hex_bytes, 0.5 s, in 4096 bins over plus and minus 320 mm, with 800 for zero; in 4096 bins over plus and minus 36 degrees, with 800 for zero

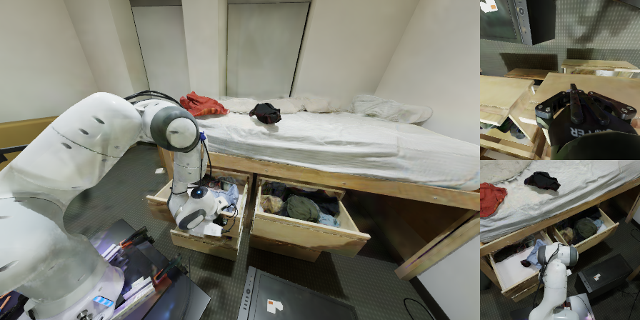R -70 718 504, 22 95 22, -96 17 22, 0. Camera 201, 3 48 88, 100 -6 0

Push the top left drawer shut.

7F17FD805800800800FFF
